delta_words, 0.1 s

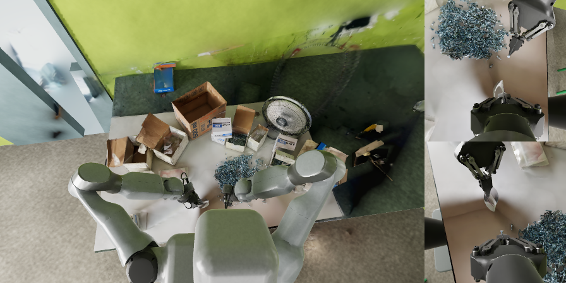R 72 1205 243, -28 96 3, 15 1 99, 2. L -38 1216 227, 48 88 -4, 30 -21 -93, 2. Camera 1288, 1 89 45, 100 -1 0

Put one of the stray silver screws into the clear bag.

R left 21 up 5 away 1 ccw 1 tipleft 1 close 2 L right 0 tipaway 0 close 2
